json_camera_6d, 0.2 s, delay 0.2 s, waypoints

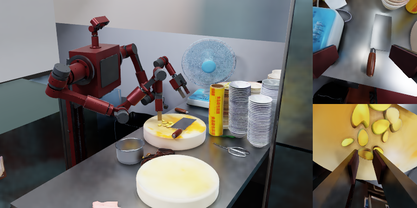R 20 83 1973, 4 94 34, -3 34 -94, 23. L 210 -72 2333, 53 84 8, -37 32 -87, 92. Camera 874, 0 -94 -34
{"right": {"position": [0.020, 0.083, 1.973], "rotation": [0.999, -0.027, -0.037, -0.026, 0.338, -0.941], "gripper": 0.023}, "left": {"position": [0.210, -0.072, 2.333], "rotation": [0.760, -0.432, -0.485, -0.374, 0.320, -0.870], "gripper": 0.092}}

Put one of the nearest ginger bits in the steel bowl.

{"right": {"position": [0.018, 0.082, 1.940], "rotation": [0.986, -0.029, -0.167, -0.147, 0.339, -0.929], "gripper": 0.000}, "left": {"position": [0.210, -0.072, 2.333], "rotation": [0.760, -0.432, -0.485, -0.374, 0.320, -0.870], "gripper": 0.092}}
